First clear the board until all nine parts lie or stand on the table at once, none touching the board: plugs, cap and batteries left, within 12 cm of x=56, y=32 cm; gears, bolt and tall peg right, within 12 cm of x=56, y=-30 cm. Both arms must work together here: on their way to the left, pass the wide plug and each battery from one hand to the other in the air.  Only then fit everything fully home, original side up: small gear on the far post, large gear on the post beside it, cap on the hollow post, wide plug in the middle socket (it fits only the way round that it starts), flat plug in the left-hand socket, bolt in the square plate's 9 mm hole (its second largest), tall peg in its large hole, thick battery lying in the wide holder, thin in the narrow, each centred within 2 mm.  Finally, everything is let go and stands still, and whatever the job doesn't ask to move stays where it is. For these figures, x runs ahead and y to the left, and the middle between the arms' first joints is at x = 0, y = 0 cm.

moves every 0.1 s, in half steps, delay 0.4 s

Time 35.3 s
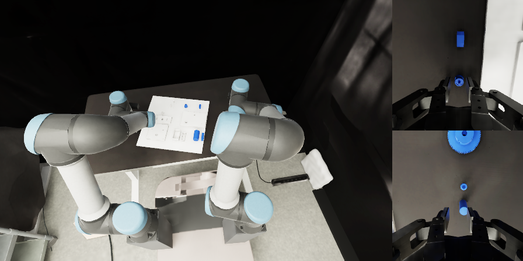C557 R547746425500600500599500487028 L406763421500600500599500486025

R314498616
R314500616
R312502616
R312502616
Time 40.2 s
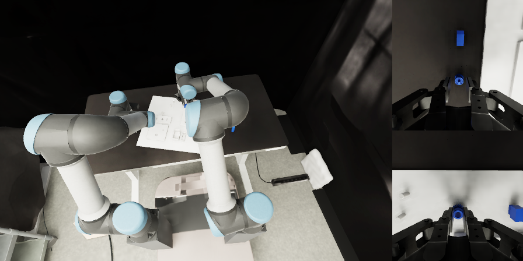C557 R481759466500600500599500487014 L406762421500600500599500486025

R650436449 L507436587523600466500
R677458440 L507444595525610462500
R694472433 L506452599525616460500
R702480429 L506456599527618458500
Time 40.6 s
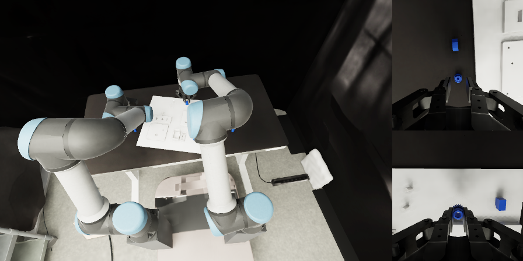C557 R485750465500600500599500487014 L406754424505600502596496472025

R704486428 L506456599527620458500
R706488428 L506458599527620456500
R704488428 L506458599527620456500
R702496429 L505460597525618456500
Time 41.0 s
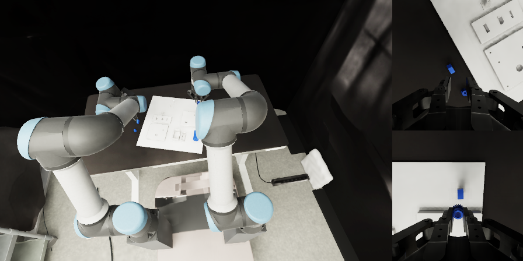C557 R508745457500600500599500487014 L408746436524597504568486428025

R698506431 L505462597525618458500
R665534443 L503478585523604462500
R634560454 L502494574521592467500
R589580469 L502512554516566475500
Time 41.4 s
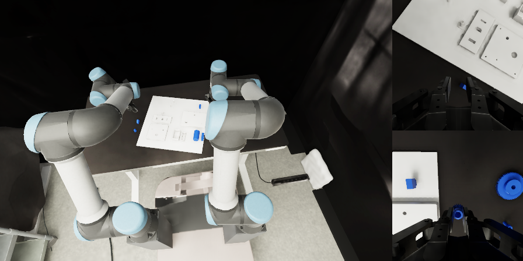C557 R533744449500600500599500487014 L409741448542591497522487403025

R554592482 L499526538511546483500
R529584490 L498528522507528488500
R512570497 L497526512502514494500
R506550498 L498520506502508496500
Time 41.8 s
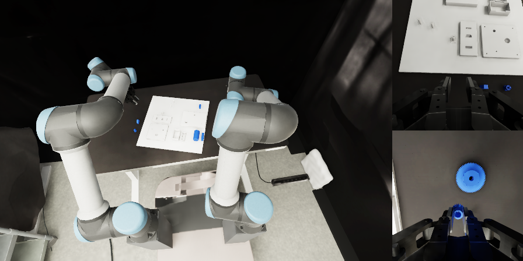C557 R552750442500600500599500487014 L410739458552584484478496403025

R502532500 L498512504
R502518502 L498508504
R500510502 L496504504
R500504502500500500514 L496502504
